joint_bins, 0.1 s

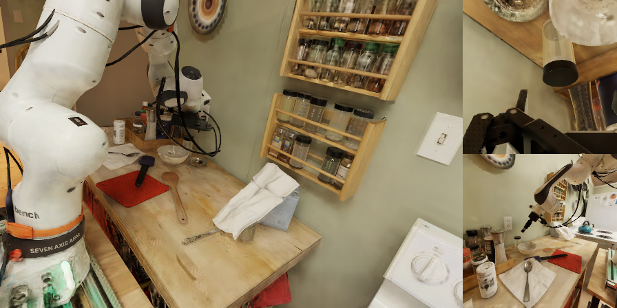R joints 18 20 17 -121 49 176 -64, 596 368 155, 40 44 -80, -74 67 0, 88. Camera -83 -518 522, 69 62 -37, 71 -68 19

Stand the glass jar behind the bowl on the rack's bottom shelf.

128 128 128 128 128 128 128 255
